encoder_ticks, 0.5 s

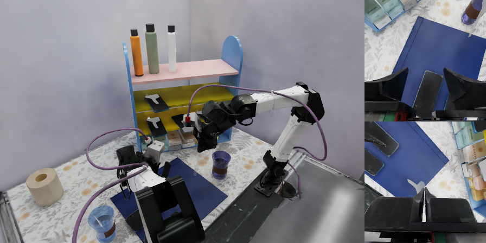R joints 53 75 68 -42 14 4, 230 -58 193, 58 36 -73, 65 -74 15, 1. L joints -16 77 47 -16 43 36, 290 117 121, 29 -79 -54, -94 -34 -1, 83. Camera -201 457 750, 60 -59 -54, -70 -71 0
2652,2904,2821,1575,2203,2094,1,1861,2930,2580,1867,2535,2462,83

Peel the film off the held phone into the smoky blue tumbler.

2706,2862,2876,1454,2311,1989,0,1736,2976,2642,2032,2324,2229,86
